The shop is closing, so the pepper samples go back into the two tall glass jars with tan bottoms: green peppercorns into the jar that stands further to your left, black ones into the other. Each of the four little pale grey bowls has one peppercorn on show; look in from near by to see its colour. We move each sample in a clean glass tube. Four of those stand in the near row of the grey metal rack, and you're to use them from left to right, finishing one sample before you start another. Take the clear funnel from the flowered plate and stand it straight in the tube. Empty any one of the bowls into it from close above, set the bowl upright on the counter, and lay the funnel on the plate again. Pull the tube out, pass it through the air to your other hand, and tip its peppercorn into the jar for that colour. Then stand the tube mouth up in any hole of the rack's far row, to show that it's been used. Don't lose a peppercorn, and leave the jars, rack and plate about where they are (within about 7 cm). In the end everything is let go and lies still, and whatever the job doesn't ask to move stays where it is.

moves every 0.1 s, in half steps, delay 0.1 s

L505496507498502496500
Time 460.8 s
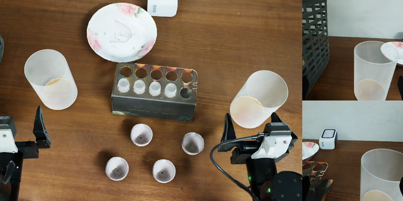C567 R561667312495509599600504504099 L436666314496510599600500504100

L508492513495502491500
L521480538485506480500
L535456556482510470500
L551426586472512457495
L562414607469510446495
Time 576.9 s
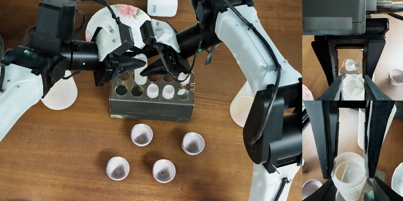C567 R502663337417552480479503598040 L504653337590539518520498402022

R503486492
R503494494
hold
R502506498
hold
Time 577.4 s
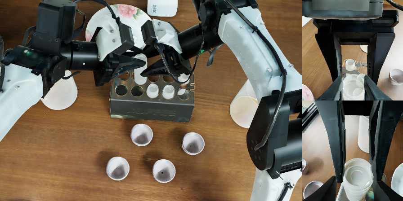C567 R502661336417552482480502598040 L504653337590539518520498402022

hold
R500502502500500500495
R500500502500500500495
R500500500500500500492
R500500502500500500492
R500500500500500500492
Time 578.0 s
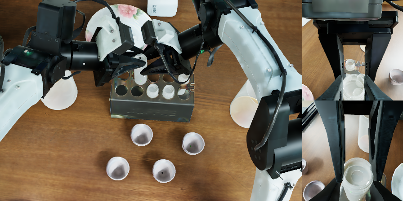C567 R502661336417552482480502598030 L504653337590539518520498402022

R500500500500500500492
R500500500500500500495
R500500500500500500495
R500500500500500500506
hold
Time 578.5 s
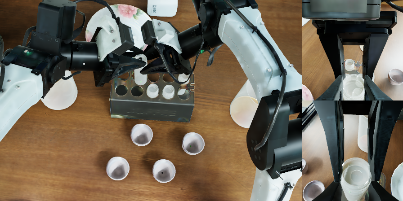C567 R502661336417552482480502598028 L504653337590539517520498402022

hold
hold
L500500502502500500525
L500500502502500500525
L500500500500500500513
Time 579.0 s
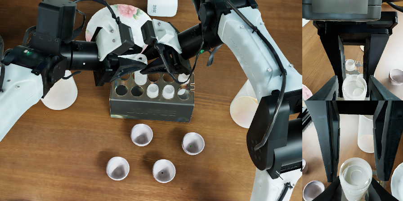C567 R502661336417552482480502598028 L504653337590539518520499402039

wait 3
L494492499502500498500
L488480500504502498500
L465472492502498500500
L447464483504494501500
L418464462504484503509
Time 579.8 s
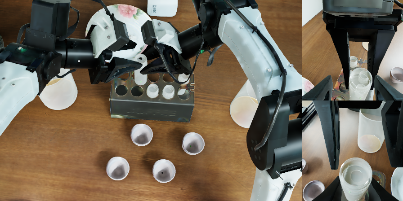C567 R502661336417552482480502598028 L500653338589541520524496403046

R500500500498502500500 L400460446507474505509
R490498499492504501500 L379490425501462510512
R481496496486506504500 L370526416494452515509
R449490495469510508500 L367556410488444518511
R420484490451514514500 L369566410486440518508
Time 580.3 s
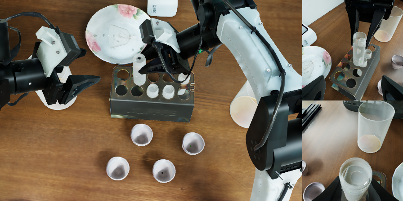C567 R500661336416552482482505598028 L475648327579545542548497412064

R387478486426516518500 L369572408484432518511
R373480484404518520500 L371574410484428518508
R365486487389512516500 L378574415482424516511
R367486485378506510500 L383572422481424512508
R369490489379498501500 L407562437483436508507
